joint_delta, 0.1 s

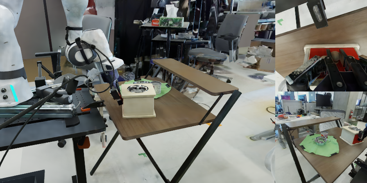R joints -3 27 -14 -154 -18 200 19, 447 -109 53, 30 -8 -95, 26 96 0, 24. Camera 213 -1038 486, 30 88 -37, 95 -32 0

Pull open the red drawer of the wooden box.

R500483498495490479499476
